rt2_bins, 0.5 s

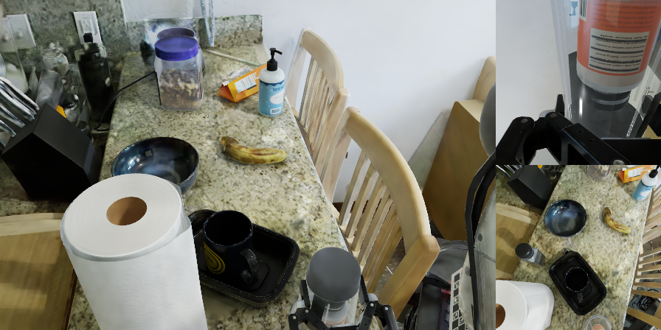R 359 208 123, 49 -83 26, 86 51 1, 77. Camera 321 582 628, 31 -71 -63, -91 -41 0

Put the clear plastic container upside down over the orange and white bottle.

0 128 128 128 129 127 128 149
